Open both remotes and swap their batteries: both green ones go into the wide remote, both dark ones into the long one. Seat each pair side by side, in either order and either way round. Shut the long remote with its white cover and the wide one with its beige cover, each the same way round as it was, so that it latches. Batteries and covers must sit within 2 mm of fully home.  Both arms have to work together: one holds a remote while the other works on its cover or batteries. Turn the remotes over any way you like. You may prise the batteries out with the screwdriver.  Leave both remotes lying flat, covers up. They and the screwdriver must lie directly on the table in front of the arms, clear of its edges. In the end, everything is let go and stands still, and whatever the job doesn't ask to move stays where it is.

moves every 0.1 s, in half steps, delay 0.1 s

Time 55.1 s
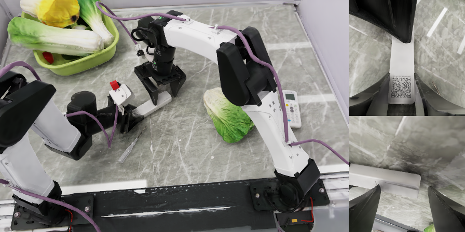C561 R487676364481598489580522556075 L471671347578529555559495419035

R576520500504498464500
R578520502504498464500
R578520500502498464500
R578520500502498464500
R578520500502498464500
R578520500502498464500
R578520500502498464500
R578520500502498464500
R578520500502498464500
R578520500502498464500
R580516504504498464500
R582512507504498464500
R582508511506498464500
R583504513506500464500
R587504515506500464500
R589506517506500464500
R591506521506498464500
R593504523506498464500
R597504525506498464500
R597506527508500466500
R595506527508500466500
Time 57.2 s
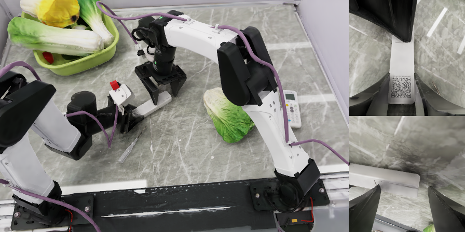C561 R488676364481598489580522556075 L471671347578529555559495419035

R593506525508498466500
R593506521506498464500
R589506519506498466500
R583506515506498466500
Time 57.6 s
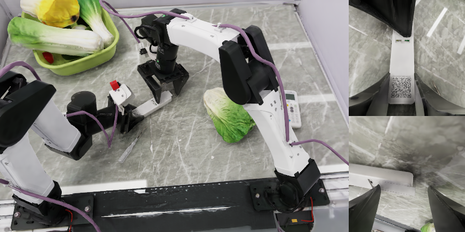C561 R490676365482598489580521556075 L471671347578529555559495419035

R577506512506498468500
R577506512506498468500
R577506512506498468500
R564484508507500478500
R550462505509502486500
R536440502510502497500
R520418497510504507500
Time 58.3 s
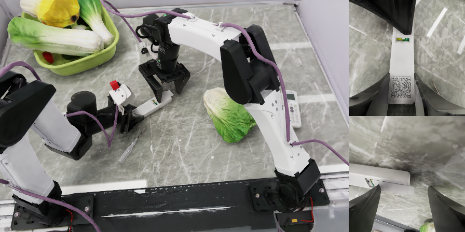C561 R491675366483598490580520556075 L471671347578529555559495419035

R516422495506510506500
R512426493502518506500 L498502504
R513434489500524502500 L496502506
R517442485496528500500 L496502506
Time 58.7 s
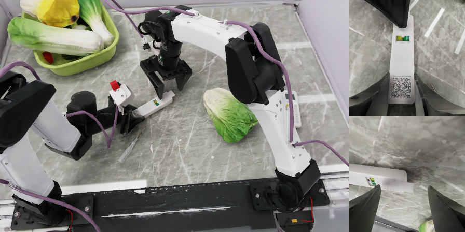C561 R491673368481598495582518554075 L471670347579529554558494419035

R519444483494530498500 L496502506
R519442483494530498500 L496502506
R519442485494532498464 L496502506
R519442483492532498464 L496502506
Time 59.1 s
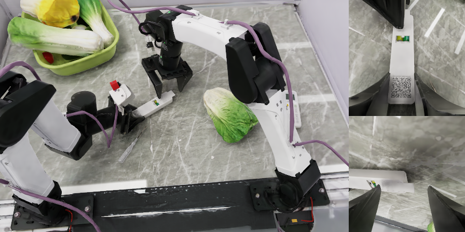C561 R492673368483598496589517543066 L471670347579529554558494419035

R519442483492532498473 L496502506
R519442483492532496500 L498502504
R521442481492532496500
R519444481492532496500
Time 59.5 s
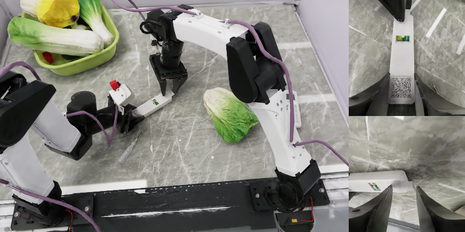C561 R493673368483599496593517532039 L471670347578529555559495419035

R519444483492532496500
R521444483492532496500
R521444481492532496500
R523444481492532496500
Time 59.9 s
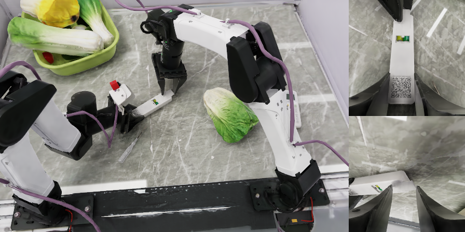C561 R493673368485599497597516518039 L471671347578529555559495419035

R523446481492532494500
R523446479492532494500
R523446477492532494500
R523446477490532493500
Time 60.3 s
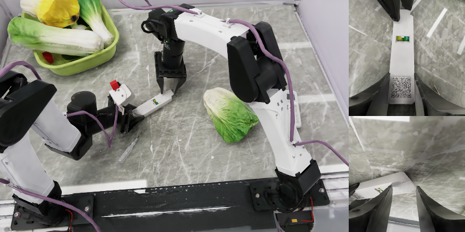C561 R493673368486599498599514506039 L471671348578529555559495419035

R525446477490532493500
R527446477490532493500
R527448477492532494500
R527448477492534494500
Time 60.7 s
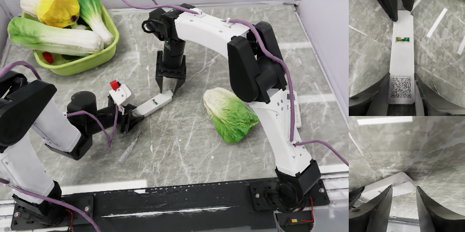C561 R494673368487599498599512495039 L471671348578529555559495419035

R525448477492534492500
R523444479494532494500
R523440481494532494500
R525440479494532494500
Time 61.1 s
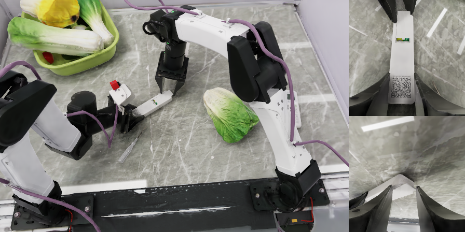C561 R495674367490599498598509482039 L471671348578529555559495419035

R525442479494532494500
R527442477494534494500
R527442477494534494500
R527440479494534494500
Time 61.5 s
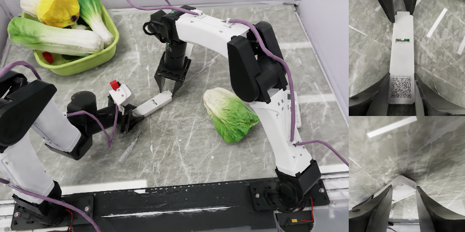C561 R495674367492600498595507469039 L471671348578529555559495419035

R525440481494532494500
R527442479494532494500
R527442479494532494500
R527442479494532494500
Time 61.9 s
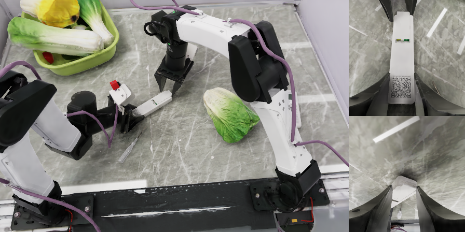C561 R496674367494600498590505457039 L471671348578529555559495419035

R527442479496534494500
R527442479496534494500
R527442479496534494500
R523442481496532494500
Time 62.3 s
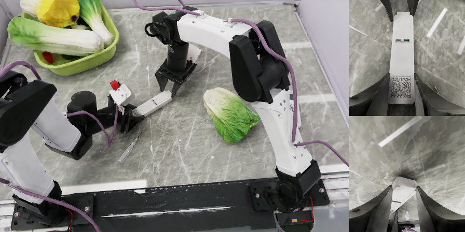C561 R497674366496600498584503446039 L471671348578529555559495419035

R525444481496532494500
R525444479496532492500
R525444479496532492500
R525444477496534494500
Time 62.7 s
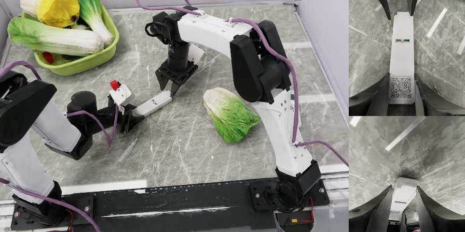C561 R497674366497600499576501436039 L471671348578529555559495419035

R525446477496534494500
R525446477496534494500
R523448479496532494500
R523450481498532494500
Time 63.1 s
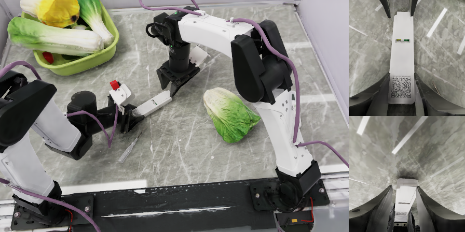C561 R498673365500600498566499425039 L471671348578529555559495419035

R523456481498524496500
R523462481498518496500
R521464481498512498500
R521470481496508498500
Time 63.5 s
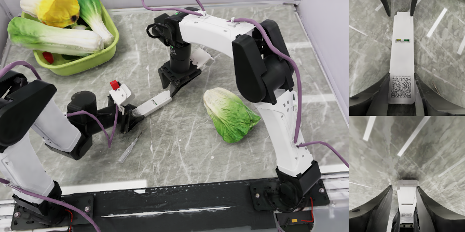C561 R498673365501600499560499420039 L471671348578529555559495419035

R523476481496506498500
R523482481496506496500
R523482479494504496500
R521476481494504496500
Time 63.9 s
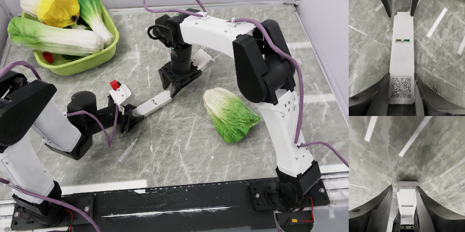C561 R499675365500600499559499419039 L471671348578529555559495419035

R519470483494504498500
R519470481494504496500
R519470481494504496500
R519470481494504496500
R519470481494504496500
R519470481494502498500
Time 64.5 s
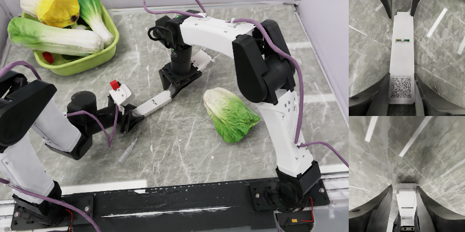C561 R499675364501600499559499419039 L471671348578529555559495419035

R515472485
R511480489
R504492492
R500504494
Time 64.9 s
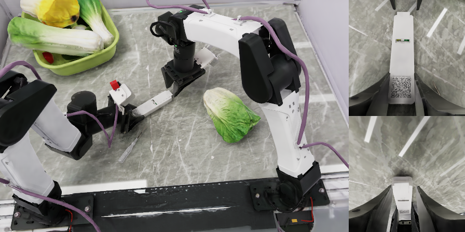C561 R501671363501600498558498418039 L471671348578529555559495419035

R498508496
R496508498
R496508500
R496506500
R496506500
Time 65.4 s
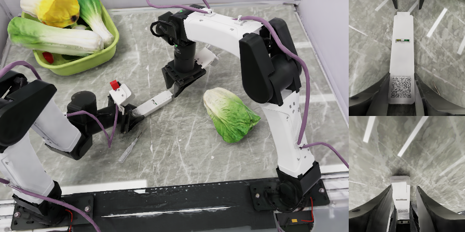C561 R501670362502600497558497418039 L471671348578529555559495419035

R498506500
R498506502
R498506502
R498506502
R498506502
R498506502
R500506502
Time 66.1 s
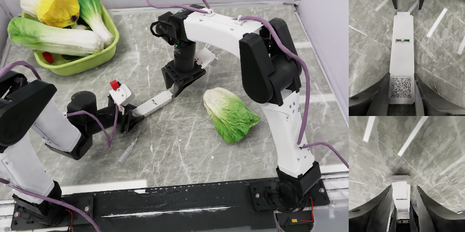C561 R501670362501600497558497418039 L471671348578529555559495419035

R500506500
R500506500
R500506498
R502506498
R502504498
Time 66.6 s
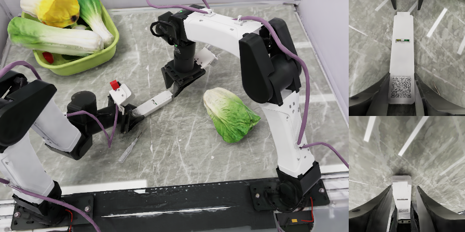C561 R501671363501600498558497418039 L471671348578529555559495419035

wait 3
R498506506
R495508510502500500500
R495506512
R493504512
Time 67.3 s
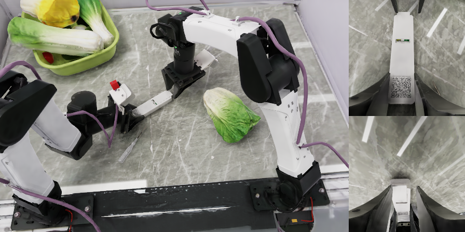C561 R501673362502600496558496418039 L471671348578529555559495419035

R493502512
R495506512
R498512508
R498510506
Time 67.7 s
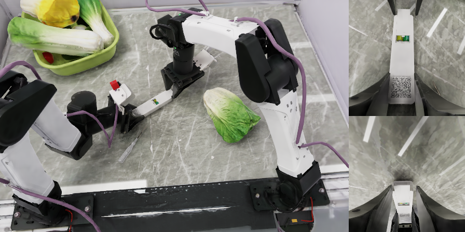C561 R500674363501600497558497418039 L471671348578529555559495419035

R500506504
R500500506
R500498506
R500498504
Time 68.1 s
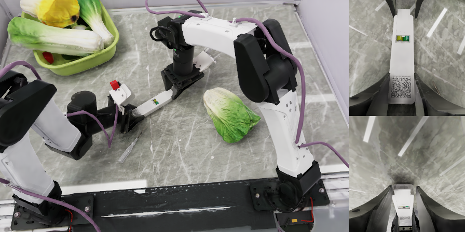C561 R500675363501600497558497418039 L471671348578529555559495419035

R500498504
R500498504
R502498502
R502498502
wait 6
R504494504502502500500
R506488506
R506488506
R504488504
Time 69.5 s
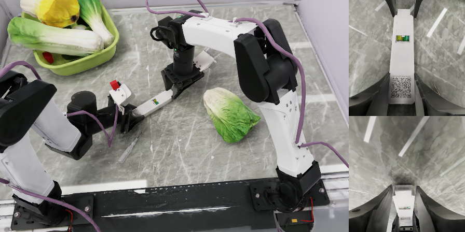C561 R501675364501600498557497418039 L471671348578529555559495419035

R500488502
R498488502
R498488500
R498488500
R498488500502500502478
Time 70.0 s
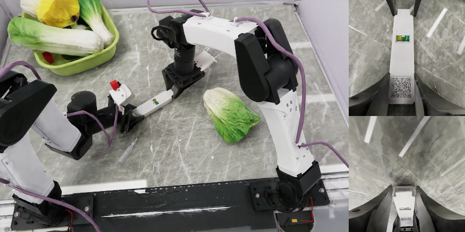C561 R501675364501600498557497418039 L471671348578529555559495419035

R498488500502500502478
R498488500502500502483
R498488500502500502495
R498488500502500502495
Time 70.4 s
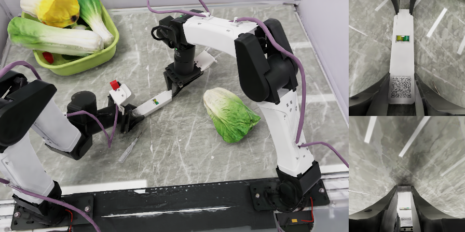C561 R501675364501600498557498418022 L471671348578529555559495419035

R498490500502500502495
R502486504502500502505
R506486506
R506472504
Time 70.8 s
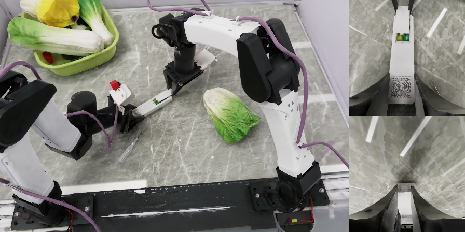C561 R501674365500600499557499418022 L471671348578529555559495419035

R508456504
R495444520502498502500
R484436535504498504500
R469456556508496506500
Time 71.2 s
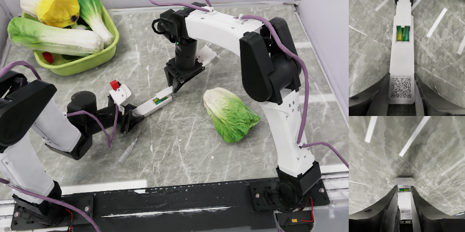C561 R501668366500600499557499418022 L471671348578529555559495419035

R462492566506496504500
R462536566500494500500
R473562547492496496500
R489570523488496491500
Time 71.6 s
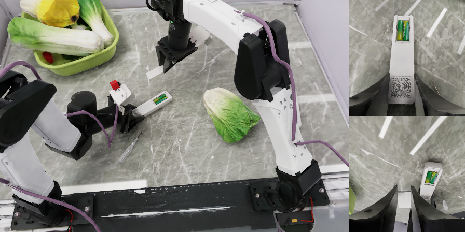C561 R494660377493599508558511419022 L471671348578529555559495419035

R502564506488498491500
R504562502488498491500
R502566502490500491500
R502572504488500491500
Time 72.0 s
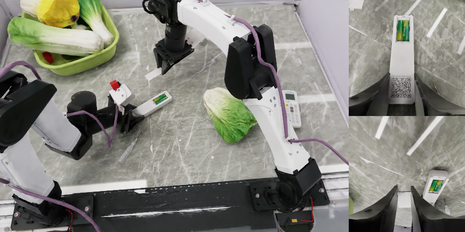C561 R493665378495600505559507420022 L471671348578529555559495419035

R502574504490500491500
R502566504490500493500
R502552504494500496500
R500548506494500496500
